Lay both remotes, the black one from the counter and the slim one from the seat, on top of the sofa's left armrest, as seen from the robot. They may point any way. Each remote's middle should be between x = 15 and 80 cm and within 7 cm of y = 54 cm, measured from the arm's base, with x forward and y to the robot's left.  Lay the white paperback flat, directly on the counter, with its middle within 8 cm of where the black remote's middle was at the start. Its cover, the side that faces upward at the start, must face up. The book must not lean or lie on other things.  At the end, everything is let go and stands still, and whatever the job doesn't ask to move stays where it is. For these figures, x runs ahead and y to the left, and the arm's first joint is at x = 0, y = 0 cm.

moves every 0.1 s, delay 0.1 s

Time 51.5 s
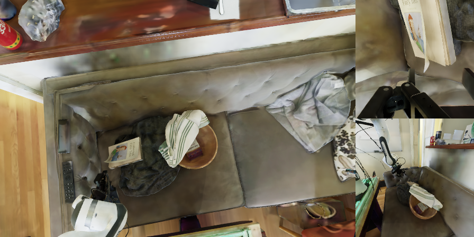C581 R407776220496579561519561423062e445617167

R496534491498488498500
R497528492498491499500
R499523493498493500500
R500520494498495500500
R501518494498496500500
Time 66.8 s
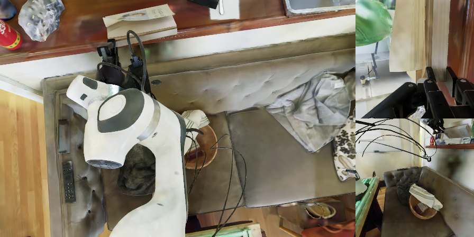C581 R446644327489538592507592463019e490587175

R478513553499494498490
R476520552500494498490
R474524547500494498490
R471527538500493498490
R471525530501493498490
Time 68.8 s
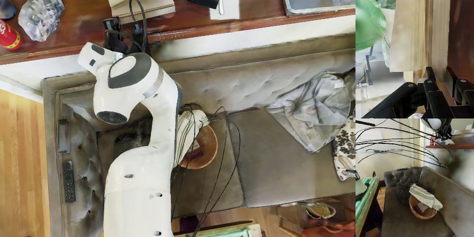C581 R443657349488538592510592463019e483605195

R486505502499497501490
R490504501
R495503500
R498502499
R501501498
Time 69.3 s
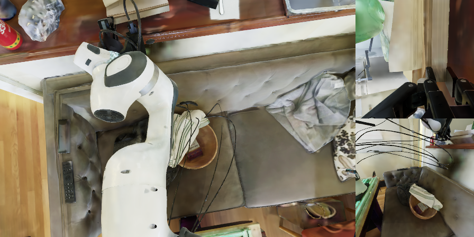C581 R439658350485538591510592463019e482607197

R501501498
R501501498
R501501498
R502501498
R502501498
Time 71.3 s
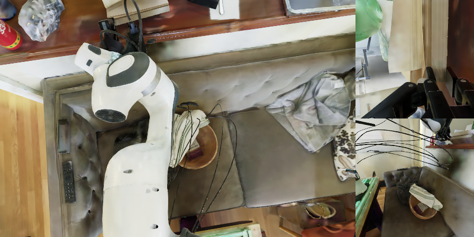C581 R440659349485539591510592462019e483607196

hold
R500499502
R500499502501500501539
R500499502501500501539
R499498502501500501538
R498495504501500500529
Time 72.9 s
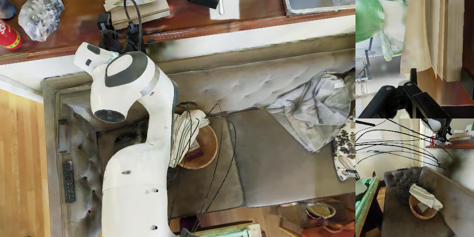C581 R439658349485539591509592462058e482607196

R502502494
R503501488
R505500478
R506496469
R506491459
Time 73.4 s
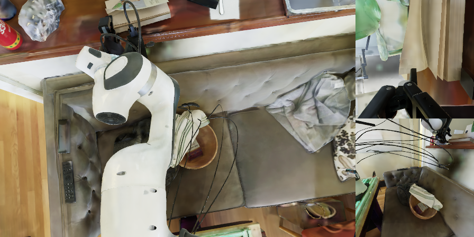C581 R440661347485539591512592462058e483605194

R508488451
R510484445
R512480441
R512479442
R509484451
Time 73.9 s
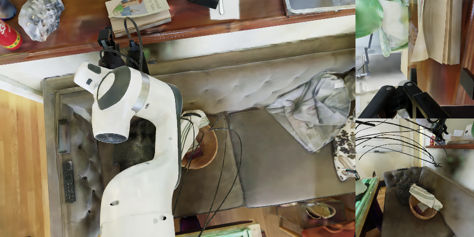C581 R441656335485539591511592463058e487596186

R508487455
R507490461
R507491465
R507491469
R507492472
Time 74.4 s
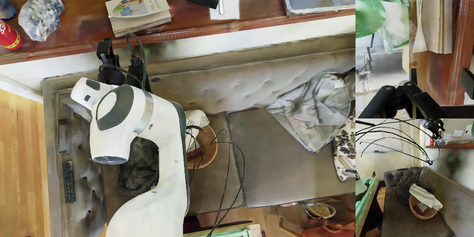C581 R443650323485539591509592462058e492587176

R507493475
R506494478
R505495480
R505495481
R504495481
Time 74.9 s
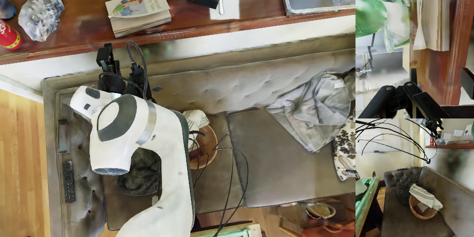C581 R444648319485539591510592462058e494584171

R504496484
R503498486
R503499488
R503499490
R502499491
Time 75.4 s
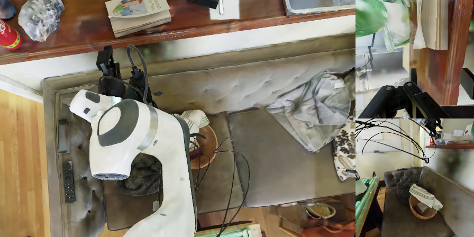C581 R445647317485539591509592462058e495583169

R502499491
R502499492
R502499494
R501499496
hold
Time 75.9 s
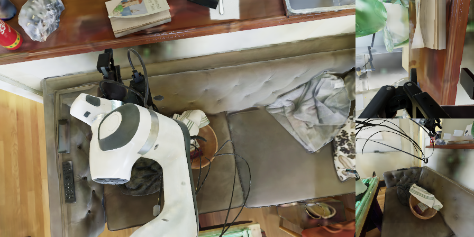C581 R445647315485539591509592462058e496582168

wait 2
R499501502
R499501502
R499501502
R499501502
R499501502
R499501502
R499501502
R499501502
R499501502
R499500502
R499500502
R499499502
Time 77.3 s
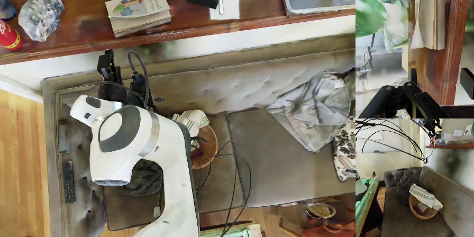C581 R445647314485539591510592462058e497582167

R499499502
R499499502
hold
hold
hold
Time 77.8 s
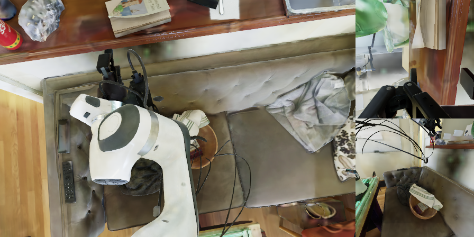C581 R445647315485539591510592462058e496582167

hold
hold
R502501503499502504460
R504501507497505507460
R507503513495509513460
R510504518492512517460
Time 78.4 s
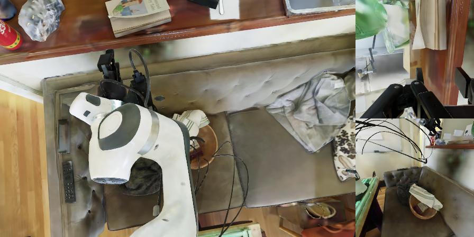C581 R446647316487539591503592461035e496583169

R511506521491513519464
R510506522491513519474
R509506522491513519484
R508506522491512520493
R508505522491512520500
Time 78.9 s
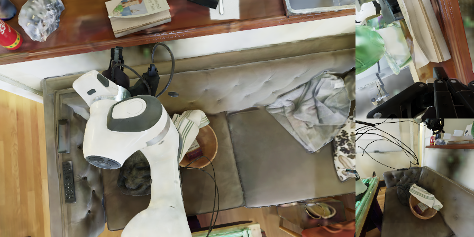C581 R450648324494547588471584454000e494585173

R508505522491512520500
R508505522492512520500
R507505522492512520500
R508505523492513519500
R509504523491513519500
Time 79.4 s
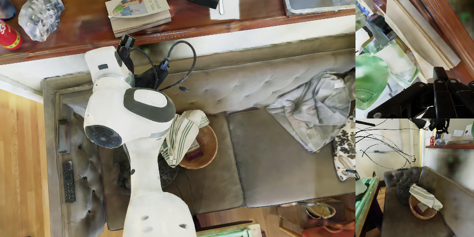C581 R453650332495555583442566453000e494588178

R510504523491514519500
R509504523491514519500
R509505523491514519500
R509505523491514519500
R508505523490514519500
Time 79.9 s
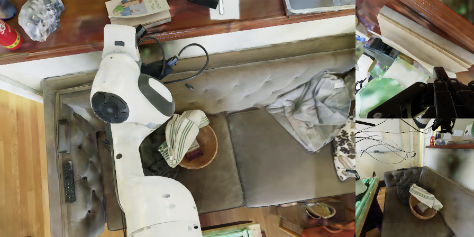C581 R457651340495562578419543460000e496591184

R508505524490514519500
R508504524490514519500
R507504525490514519500
R507507527490514519500
R506509528490514520500
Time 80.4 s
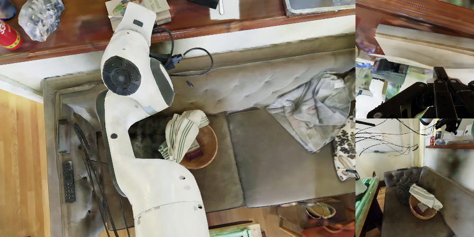C581 R461653347493569572406520472000e497596190

R504517531492512517500
R501523531494509513500
R499521526496506509500
R496521522498504506500
R496518518498502504500
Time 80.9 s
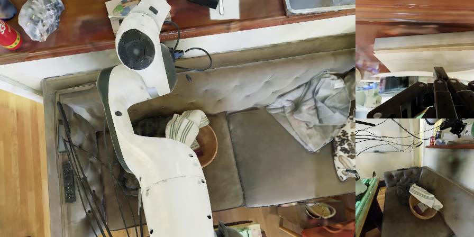C581 R463660356490573568402503483000e497605199

R496515515498501503500
R497510511
R497509508
R498509505
R498509503
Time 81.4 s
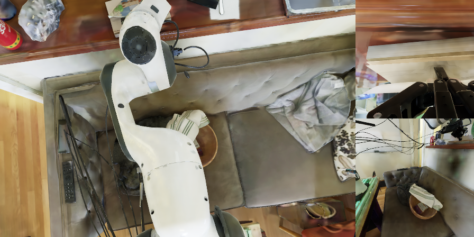C581 R463665360489573568401501483000e497610203

R498509502
R498510501
R498513501
R498514501
R498514501
R498514501
R498514501
R498514501
R498514501
R498514501
R498514501
R498514500
R498518500
R498522499
R499525496
R500529493
R500529493
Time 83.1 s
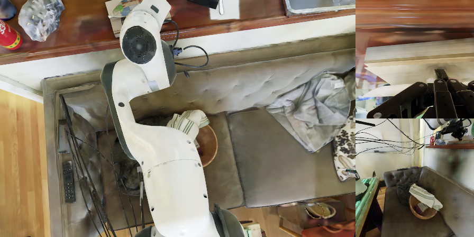C581 R462665361489572569401501483000e497611204

R501529489
R502529485497501501500
R503529482496501501500
R504530480495501500500
R504530477494501500500
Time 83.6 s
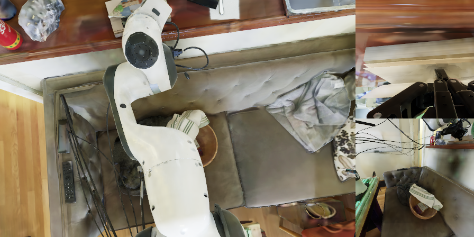C581 R462665361488569571401501483000e497610204

R505530474493501499500
R505530474493501499500
R505530474492501499500
R505530476492501499500
R505530478492501499500
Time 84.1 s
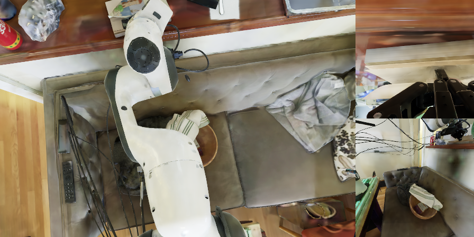C581 R463665360487568572402500483000e497609203

R505530479492501499500
R505530479492501499500
R505530479492501499500
R505530479492501499500
R505530479492501499500
R505531478492501499500
R505532476492501499500
R506533473492501499500
R507535470492501499500
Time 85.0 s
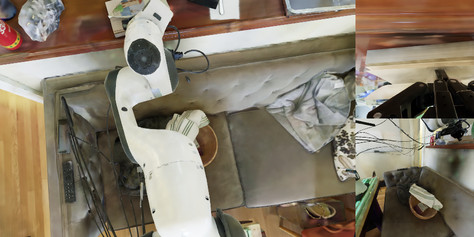C581 R463665359487568572402500483000e498608202

R507536468492501499500
R508537467491501499500
R508538468491501498500
R508539467491501498500
R508540467491501498500
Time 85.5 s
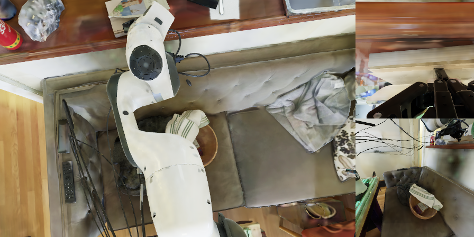C581 R463665357487567573402500482000e498606200

R508541468490502498500
R508541470490502498500
R507541471490502498500
R507541473490501498500
R507541474490501497500
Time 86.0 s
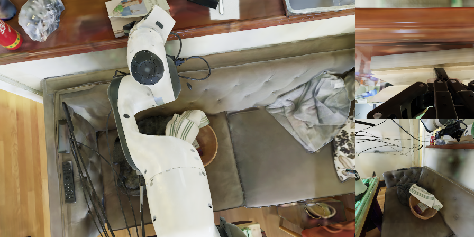C581 R464665355486567573402499482000e498604199

R507541474490501497500
R507541475490501497500
R507541475490501497500
R507541475490501497500
R505534480490501497500
R504527485490501497500
R501516493490501497500
R499504501490502497500
R492489499493503498500
R484473497498505499500
